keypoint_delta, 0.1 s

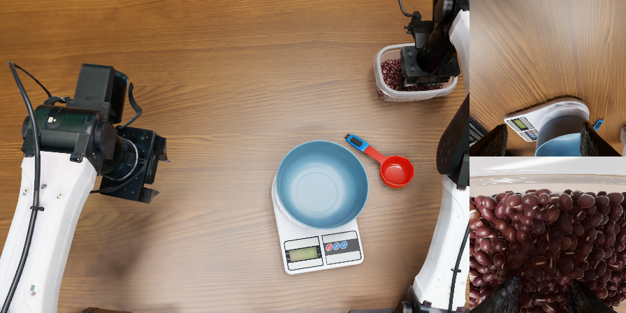R 361 863 461, -1 100 2, 100 1 6, 30. L -133 703 212, 29 95 9, 21 -16 97, 48. Camera 912, -1 95 33, 100 1 0

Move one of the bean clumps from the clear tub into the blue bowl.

R500508497508500494489500493 L500500500501499505499500496
